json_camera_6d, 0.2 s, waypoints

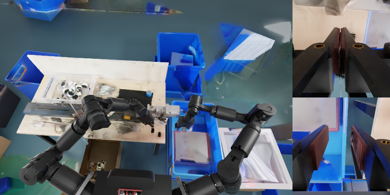R 254 235 1258, -1 44 90, -100 -6 2, 32. L 48 217 1306, 35 50 79, 94 -19 -29, 1. Camera 1320, 2 -53 -85
{"right": {"position": [0.254, 0.235, 1.258], "rotation": [-0.061, 0.897, -0.437, -0.998, -0.061, 0.015], "gripper": 0.032}, "left": {"position": [0.048, 0.217, 1.306], "rotation": [-0.009, -0.844, 0.536, 0.937, -0.193, -0.290], "gripper": 0.001}}

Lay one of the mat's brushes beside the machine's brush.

{"right": {"position": [0.254, 0.235, 1.258], "rotation": [-0.069, 0.897, -0.436, -0.998, -0.067, 0.020], "gripper": 0.032}, "left": {"position": [0.078, 0.257, 1.366], "rotation": [-0.004, -0.844, 0.536, 0.939, -0.187, -0.288], "gripper": 0.002}}
